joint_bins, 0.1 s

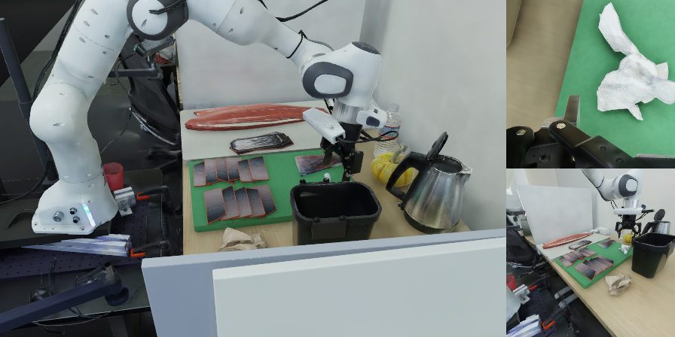R joints -1 34 -10 -89 5 119 -26, 666 -108 100, -11 -3 -99, -24 97 -1, 87. Camera 285 -944 741, 15 81 -57, 98 -18 0

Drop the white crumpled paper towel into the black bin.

128 128 128 124 129 133 128 255
